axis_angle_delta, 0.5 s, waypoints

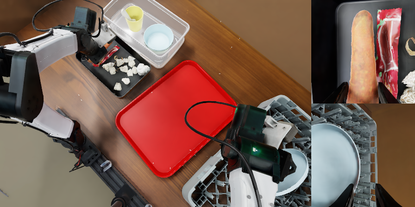R 365 -245 246, 47 -77 -44, -2 -51 86, 24. L 288 451 53, 27 25 -93, 3 -97 -25, 32. Camera 142 4 772, 20 18 -96, 70 -72 1

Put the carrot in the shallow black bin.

right position: 0.0 0.0 0.0; gripper: 2.4
left position: 1.1 1.4 -0.8; rotation: 0.06 -0.84 -0.54 3.0; gripper: 0.0
